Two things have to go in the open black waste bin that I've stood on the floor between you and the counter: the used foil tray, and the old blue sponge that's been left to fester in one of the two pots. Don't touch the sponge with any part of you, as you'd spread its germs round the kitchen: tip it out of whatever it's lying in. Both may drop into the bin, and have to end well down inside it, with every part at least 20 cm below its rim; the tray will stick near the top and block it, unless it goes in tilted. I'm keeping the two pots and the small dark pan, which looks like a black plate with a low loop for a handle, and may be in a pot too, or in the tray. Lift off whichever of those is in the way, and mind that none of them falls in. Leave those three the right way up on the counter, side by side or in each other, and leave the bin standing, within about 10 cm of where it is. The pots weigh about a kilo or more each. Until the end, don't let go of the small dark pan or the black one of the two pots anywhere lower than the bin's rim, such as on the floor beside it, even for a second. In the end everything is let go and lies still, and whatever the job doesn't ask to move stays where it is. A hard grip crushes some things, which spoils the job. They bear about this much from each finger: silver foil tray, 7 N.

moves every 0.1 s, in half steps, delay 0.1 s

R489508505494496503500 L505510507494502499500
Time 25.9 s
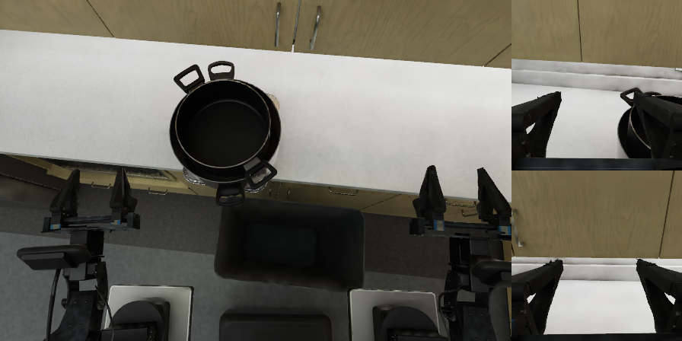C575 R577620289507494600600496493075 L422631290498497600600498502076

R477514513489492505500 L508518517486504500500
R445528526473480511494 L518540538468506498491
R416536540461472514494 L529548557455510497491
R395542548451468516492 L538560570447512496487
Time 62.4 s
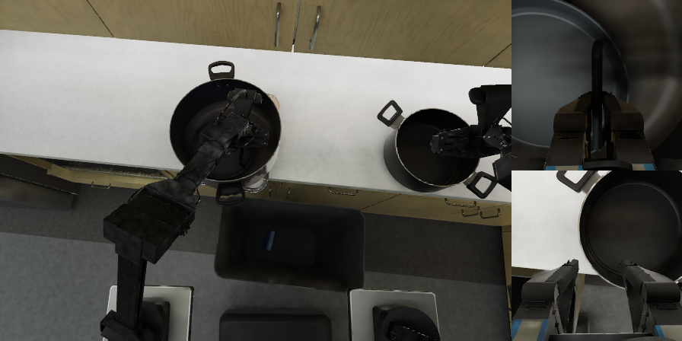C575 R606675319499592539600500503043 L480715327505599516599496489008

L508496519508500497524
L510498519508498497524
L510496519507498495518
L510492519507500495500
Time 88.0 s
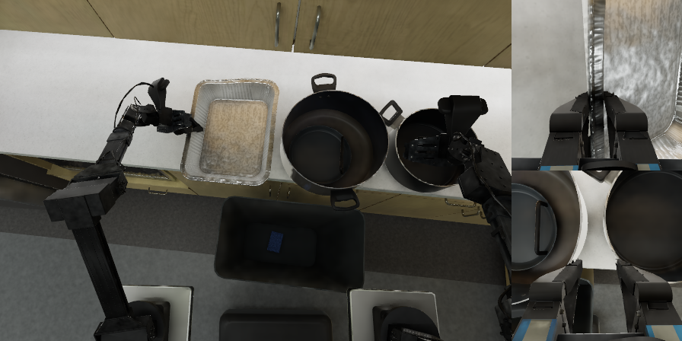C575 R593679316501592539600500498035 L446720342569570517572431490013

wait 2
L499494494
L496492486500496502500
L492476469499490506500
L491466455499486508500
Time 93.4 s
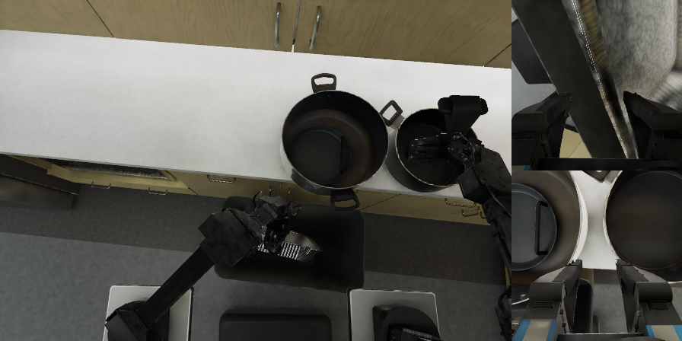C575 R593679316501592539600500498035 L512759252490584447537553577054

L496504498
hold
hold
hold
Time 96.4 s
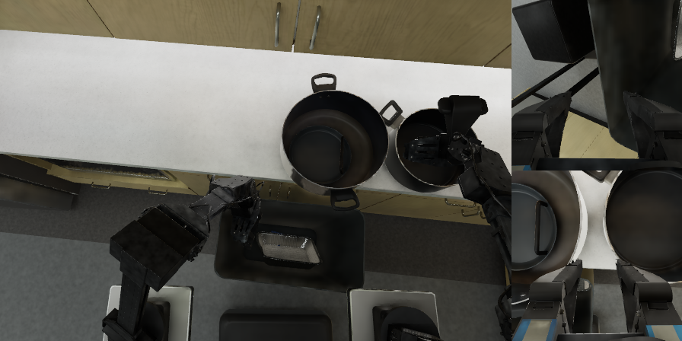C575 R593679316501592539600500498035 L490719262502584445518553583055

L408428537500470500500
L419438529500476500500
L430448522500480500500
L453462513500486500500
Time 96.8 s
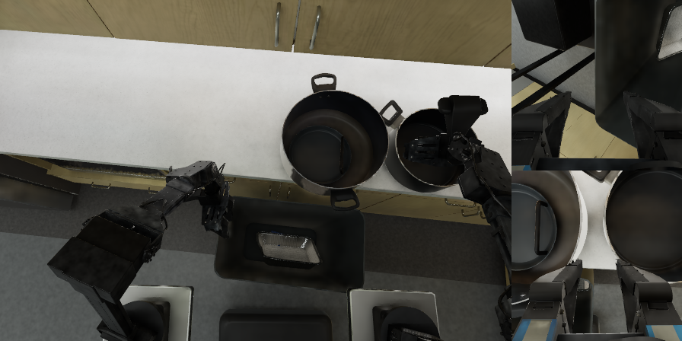C575 R593679316501592539600500498035 L475708270511584447504553585055

L468474506500490500500
L484486500
L492492497
L496496496
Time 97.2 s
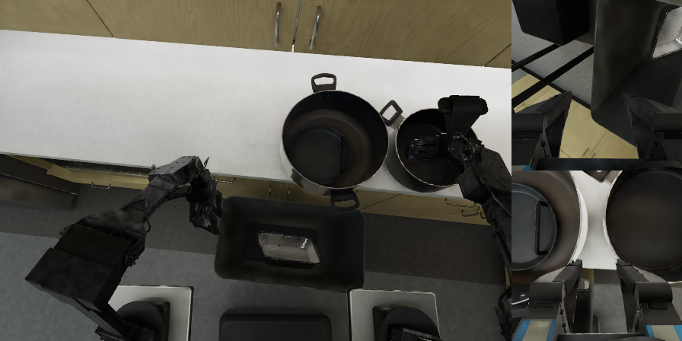C575 R593679316501592539600500498035 L470704272514584448499553585055

L496496496
L498496498
hold
hold
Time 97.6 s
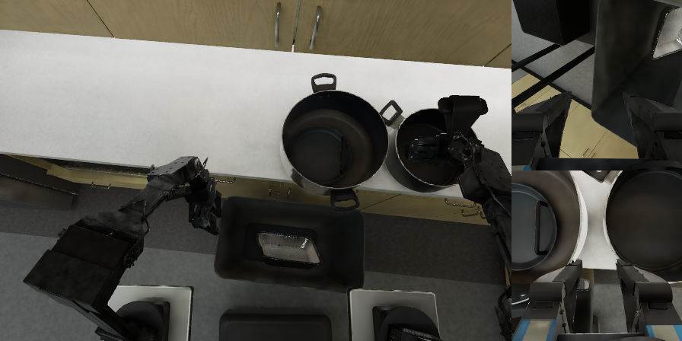C575 R593679316501592539600500498035 L469703271514584448499553585055

hold
hold
hold
hold
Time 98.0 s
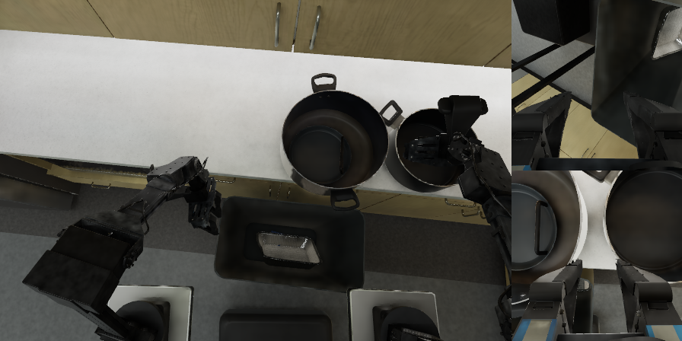C575 R593679316501592539600500498035 L469703271514584448499553585055

hold
hold
hold
hold
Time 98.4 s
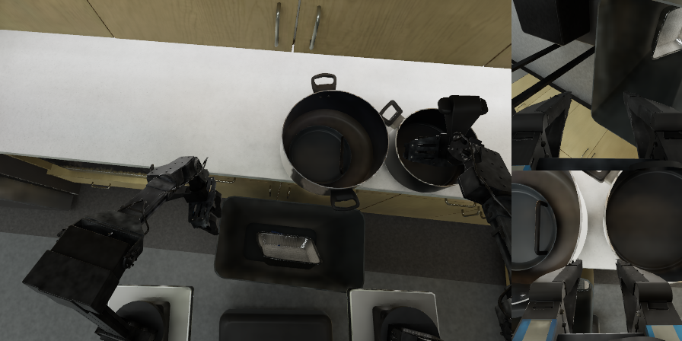C575 R593679316501592539600500498035 L469703271514584448499553585055

hold
hold
hold
hold
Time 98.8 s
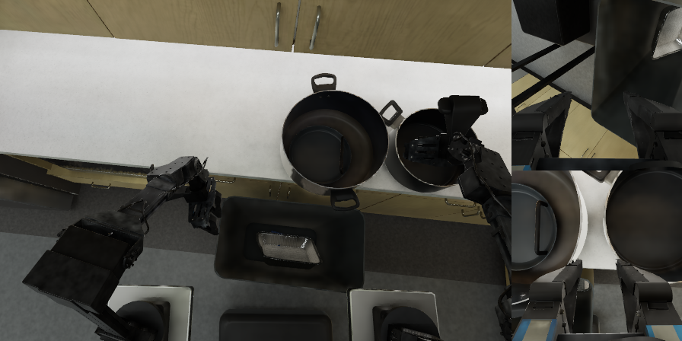C575 R593679316501592539600500498035 L469703271514584448499553585055

done
